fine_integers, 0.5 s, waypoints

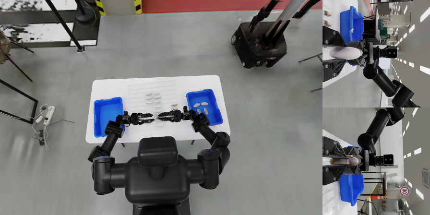R 386 -25 173, -1 100 -1, 100 1 -3, 12. L 384 27 165, 2 -100 0, -100 -2 0, 22. Camera 6 -22 1328, 37 -2 -93, -5 -100 0
38580,-2492,17337,-12298,-11981,-11752,1248,38428,2677,16486,12236,-11995,12185,2223

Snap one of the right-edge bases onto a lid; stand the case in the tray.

37946,-953,17472,-12258,-11998,-11706,0,37893,1727,16675,12242,-11986,12200,0
